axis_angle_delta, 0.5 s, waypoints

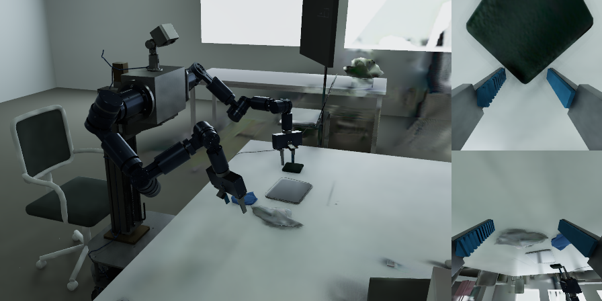R 496 -318 109, 20 31 -93, -86 51 -1, 92. L 546 405 21, 9 -10 -99, -70 -72 1, 58. Camera 953 -1675 852, -32 88 -34, 94 34 0

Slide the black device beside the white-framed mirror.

right position: 0.0 0.0 0.0; rotation: -0.62 -0.24 0.75 0.1
left position: 3.7 -4.1 0.3; rotation: -0.59 -0.77 -0.23 0.4; gripper: 5.6
